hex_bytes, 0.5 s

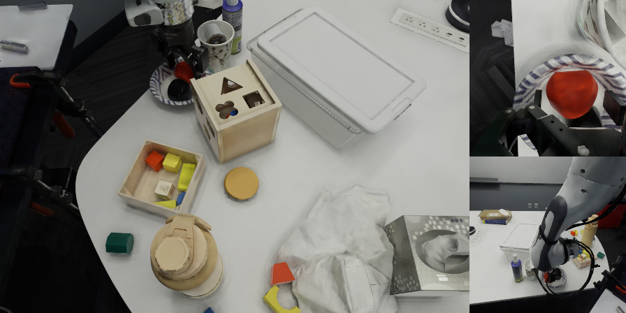R -126 567 533, 0 100 0, 86 0 -52, 74. Camera 612, 0 89 46, 100 0 0

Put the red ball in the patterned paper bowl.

7FA8065AB80080080024A
